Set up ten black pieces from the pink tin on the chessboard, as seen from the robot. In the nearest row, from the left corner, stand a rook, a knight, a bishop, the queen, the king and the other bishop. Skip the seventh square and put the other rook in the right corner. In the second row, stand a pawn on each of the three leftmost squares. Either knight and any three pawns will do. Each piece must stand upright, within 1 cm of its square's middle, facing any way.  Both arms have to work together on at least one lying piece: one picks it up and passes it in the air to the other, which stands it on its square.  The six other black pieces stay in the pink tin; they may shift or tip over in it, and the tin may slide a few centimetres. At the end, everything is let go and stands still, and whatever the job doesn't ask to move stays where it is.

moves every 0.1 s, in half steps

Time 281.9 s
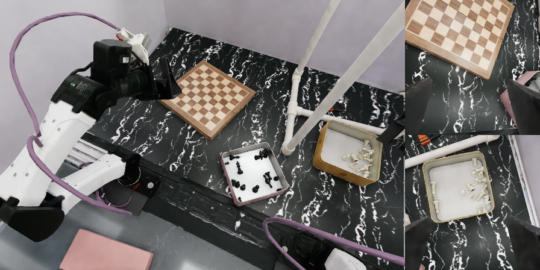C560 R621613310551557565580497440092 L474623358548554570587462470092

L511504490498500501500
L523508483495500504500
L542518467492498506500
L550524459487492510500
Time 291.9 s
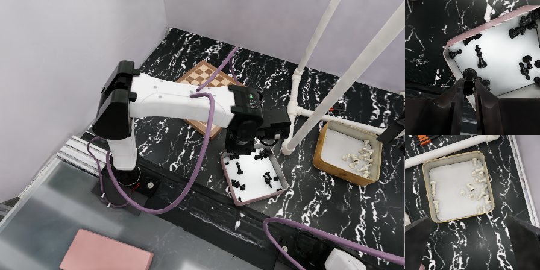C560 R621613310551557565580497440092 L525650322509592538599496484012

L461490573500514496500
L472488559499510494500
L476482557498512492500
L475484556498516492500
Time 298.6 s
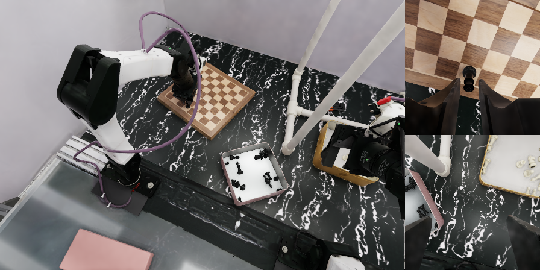C560 R588626308512569571599499484092 L487665380517592535591499459022

R426514492494462501500 L494506496
R422510490496460500500 L494506496
R421506490496460500500 L494504496
R427506490497462499500 L495502498
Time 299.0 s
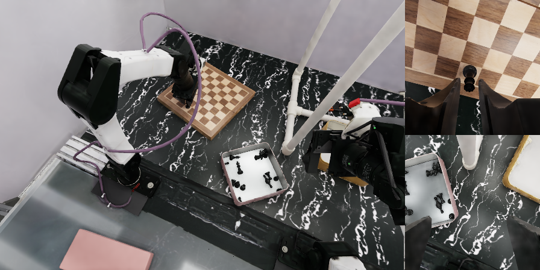C560 R575627307497570572600499505092 L486666380516593534591500460022

R423508491496464500500 L498490501504498498500
R423512491496466500500 L499476503506500495500
R416516495493466499500 L500466504508500494500
R417526506491476500460 L503444503507500492500
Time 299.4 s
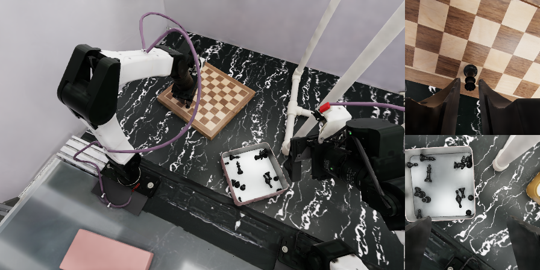C560 R562628305482571568597500526087 L486665380515593535592500460022

R422536518489490501460 L507424501507502490500
R423540529489500501460 L511408499506502489500
R445530530496506500478 L509422496504504489500
R450534534498512501482 L515444484495508485500
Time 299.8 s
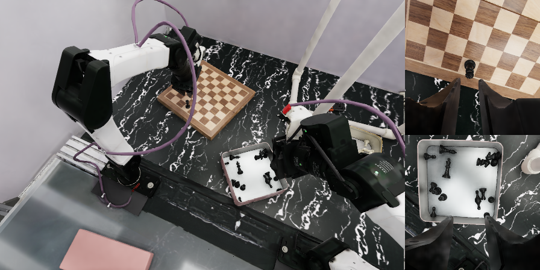C560 R550636307479577560595501532036 L487655381518591538592499460022

R451534538501518502493 L523464474486512480500
R440548541498522501500 L532472470481514473500
R452544535497520499500 L532474474485514476500
R455546532502522499500 L537476474486516474506
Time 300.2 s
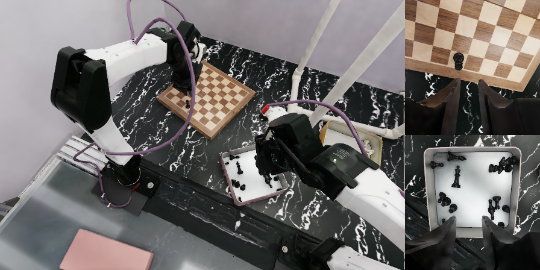C560 R542643311482580557596502527032 L490652378526591531590488457023

R454544530504524500500 L540476473485516472506
R443556529504524498500 L545476473481518469505
R454548525504520498500 L538478478486516474500
R471556522506518499500 L540478477485516472500
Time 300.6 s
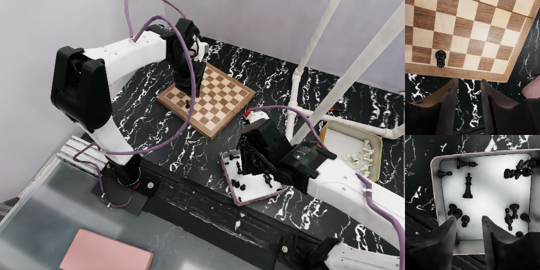C560 R534651312487582556598501522032 L494650376536590524586477455028

R485562520509516500500 L543480474482518471500
R486578517509514500500 L546478472481520469500
R485564516506510499500 L540480477483518473500
R488534517509508500500 L546476472480520467500
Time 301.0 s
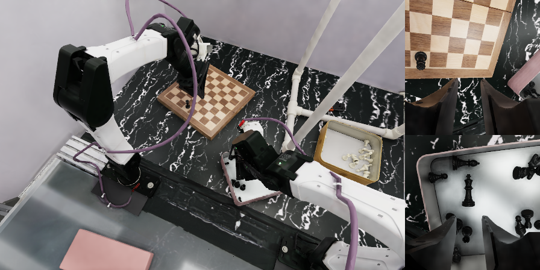C560 R533664312491583555598499517032 L499649373547587514580464453028

R490502520512506503500 L555472466478524462500
R493492519512506503500 L561468461475526456500
R499494512507506501500 L559468462475526456500
R501496506505504497500 L555468466479524459500
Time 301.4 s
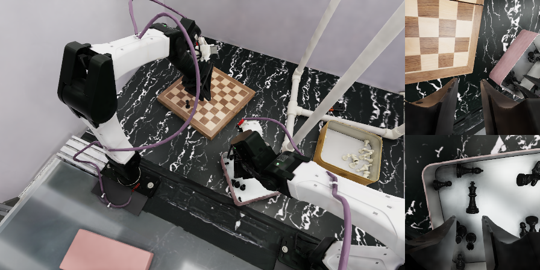C560 R531664314490581558599501516032 L504647369558581502572449453028

R503498505505504497500 L542470476485520467500
R500498504 L537470481488518470500
R502498504 L534470484492516473500
L534472482492516473500
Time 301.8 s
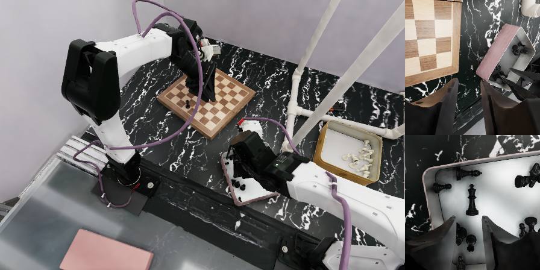C560 R531663315491580560599500515032 L509645366566575492564438454028

L532474483492516473500
L533474485492516473500
L533474485494516472500
L532474488497514475500
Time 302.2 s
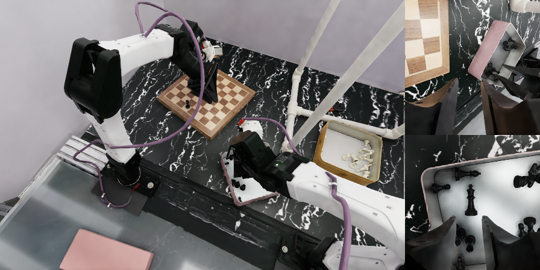C560 R532664315492579560599499515032 L511645364570570486559432456028

L526474490499512478500
L523478494501510482500
L519480493501510484500
L520482495501510484500
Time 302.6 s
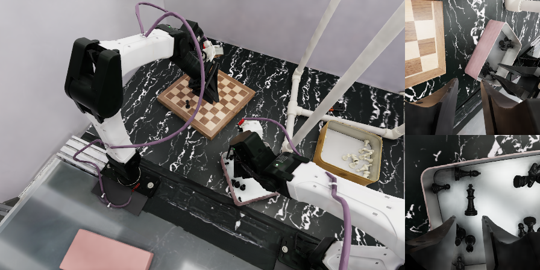C560 R532664315492580560599499515032 L512644364571568484557431456028

L518480496501508484500
L520482495502508486500
L515484495503508488500
L512486497502506490500
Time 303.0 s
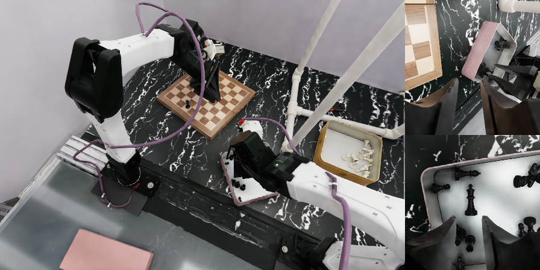C560 R532664315492580560599499515032 L514643364574565483553428455028

L507492497502504495500
L504496498
hold
hold
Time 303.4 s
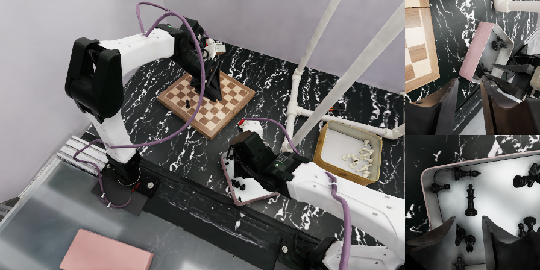C560 R532664315492580560599499515032 L514642364575563483551427454028

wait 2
R499508498
R501516497497498499500
R501528497
R498534501
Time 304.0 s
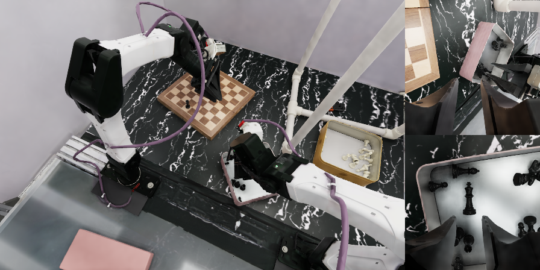C560 R532666314492580559599499515032 L515642364575563483550427453028

R496538502500496500500
R495534504
R492524506
R491520509
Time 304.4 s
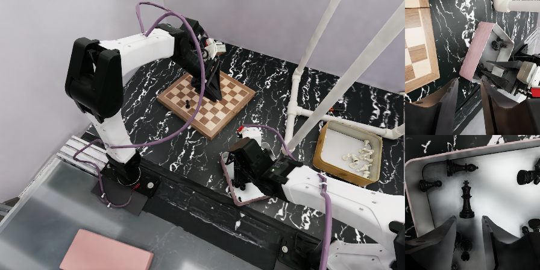C560 R533671314493580559599499515032 L515642364575563483550427453028

R491518509
R494522505
R495522504
R495516504
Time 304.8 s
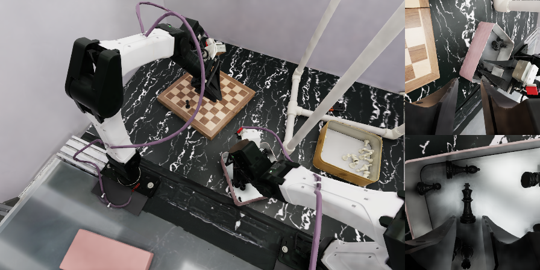C560 R533673314492580559599499515032 L515642364575563483550427453028

R495508504
R494504505
R495502503
R496504502
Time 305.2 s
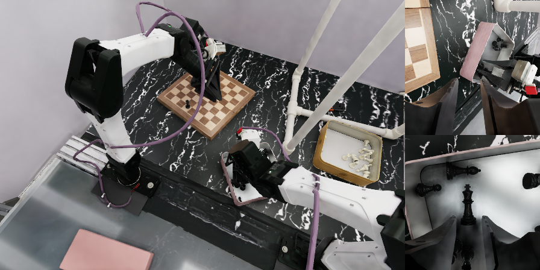C560 R532674314492580560599499515032 L514642364575564483551428453028

R496504502
R496504502
R498504501
hold
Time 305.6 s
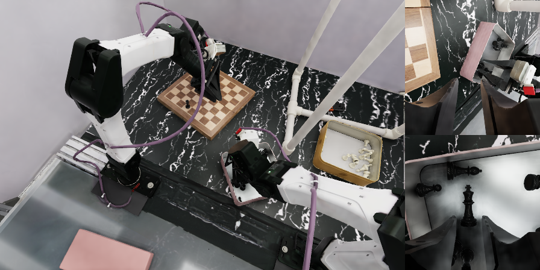C560 R532674314491580559599499516032 L514642364575564483551428454028

hold
hold
hold
hold
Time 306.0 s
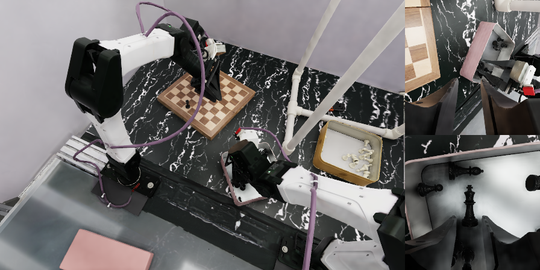C560 R532674314491580559599499517032 L514642364575564483551428454028

R500498500500502500480
R500498500500502500480
R500498500500502500485
R501498502500502500494
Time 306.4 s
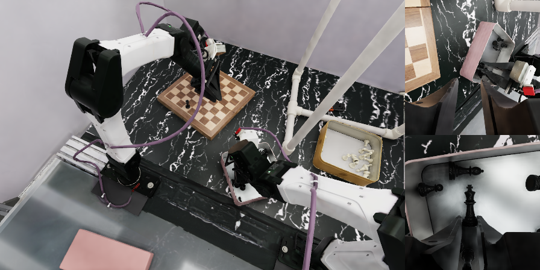C560 R532674314491580559599499517019 L514642364575564483551428454028

R501498502500502500494
R500498500500502500494
R500486500500502500504
R500474500
R501444502
R501414502
R499416503
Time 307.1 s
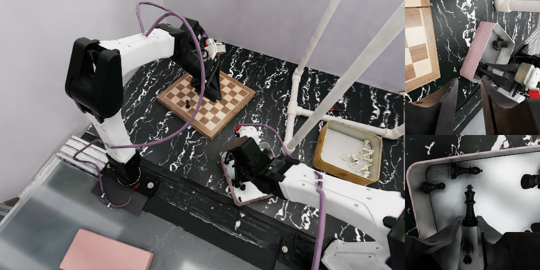C560 R531669315491580559599498517019 L514642364575564483551428454028

R502408504504500505500
R506414499503500503500
R508422498
R500430520513496514500
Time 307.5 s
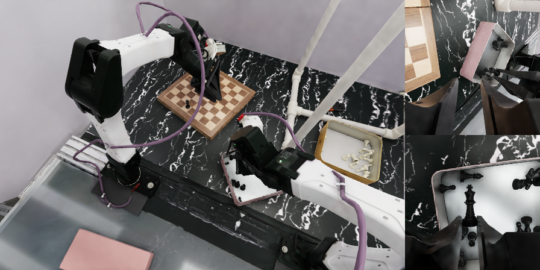C560 R530657316489578561599501517019 L514642364575564483551428454028

R499444536523492522500
R498462552533488529500
R488472560539486532500
R477474566543482535500
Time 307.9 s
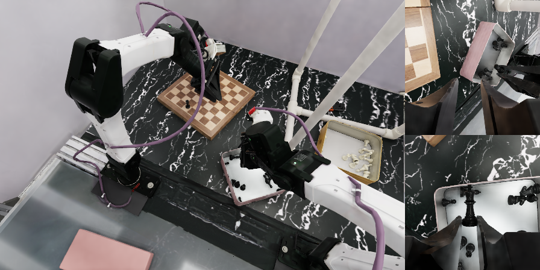C560 R532655322480570569598509518019 L514642364575564483551428454028

R468466574549480539500
R465456578552480542500 L501490482
R464452580555480543500 L503478463502496499500
R465452576552480540500 L512478446502494499500
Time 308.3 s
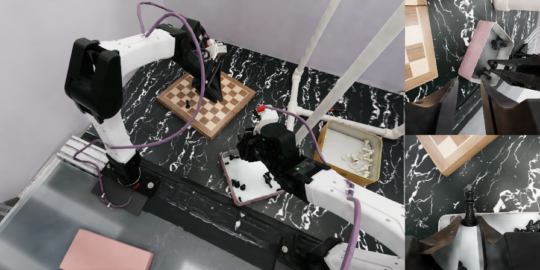C560 R531654331466552578594522526019 L515641361575564482551428454028

R467456566547482535500 L518482439504492498500
R470454554543484531500 L522490448504490498500
R474452539537486523500 L520502471502490499500
R479454532533488520500 L520514491502490499500
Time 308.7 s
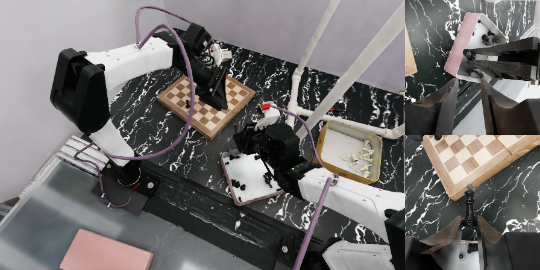C560 R528652338458536583590529533019 L518638352575564483551428453028

R486460526528490518500 L519520502502490499500
R490470522525490515500 L520522504502492499500
R493476519521492512500 L520522504502494499500
R491478515520492510500 L518522505
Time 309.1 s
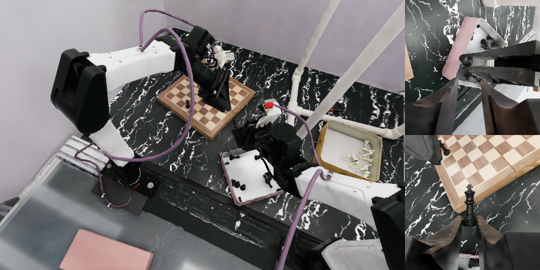C560 R527651342454527585587531538019 L521639352576564485552428454028

R491476513518492511500 L517526503
R492478512518494511500 L517530503
R496480511516494510500 L514532502
R496482506513494509500 L511528504
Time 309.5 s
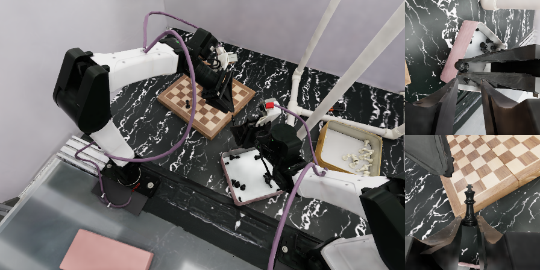C560 R526650344452522585586532540019 L523640352576564486552428454028

R497482503510496507500 L504524505
R498484501509496505500 L503520505
R499488498507496506500 L500520504
R499488498506496504500 L499520503
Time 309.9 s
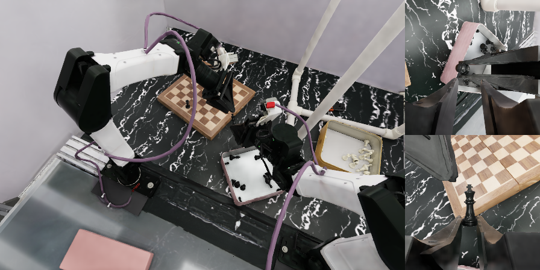C560 R526649344451519585585532542019 L524641352576564486552428454028

R499490498506498504500 L499520503
R499492498 L499518503
R499494498 L502510504
R499496498 L502504504
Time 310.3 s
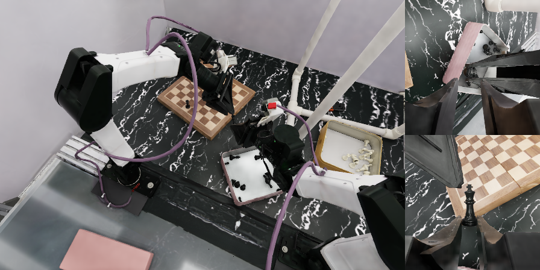C560 R526648344450517585584532543019 L524643352575564487553428455028

hold
hold
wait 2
L504506494
L508512490496502500500
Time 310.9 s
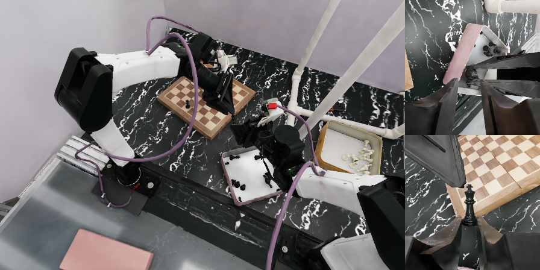C560 R526648344450516585584532543019 L524644352576564487553428455028

L509512491
L511510490
L514508491
L515508489497502497500
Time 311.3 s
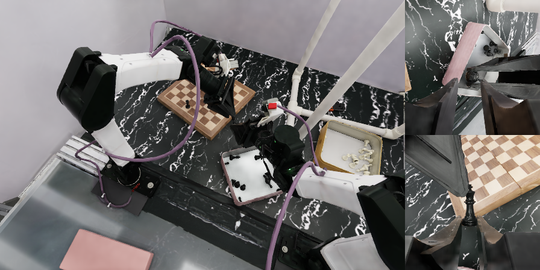C560 R526648344450516585584532543019 L525646351575564485553428456028

L515510489
L514512491495502498500
L513510490
L510504493
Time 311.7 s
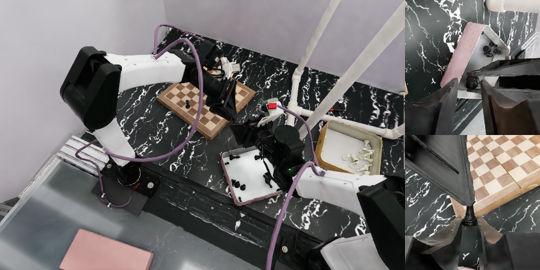C560 R526648344450516585584532543019 L527648350575564484553427457028

L508500494
L505496496
L505498496
L503498497
